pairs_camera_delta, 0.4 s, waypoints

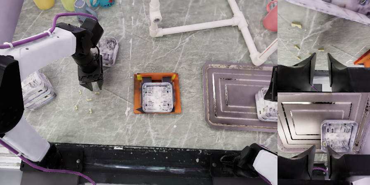R 419 10 624, 6 -4 100, 100 5 -5, 30. L -156 -24 726, 4 35 94, 99 -12 1, 30. Camera 706, -2 -34 -94

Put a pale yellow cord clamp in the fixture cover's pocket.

R: position x=+0 y=+0 z=+0 rotation rx=+0.0 ry=+0.0 rz=+0.0 | L: position x=+0 y=+11 z=+17 rotation rx=-1.6 ry=-0.2 rz=+0.7 grip=+1
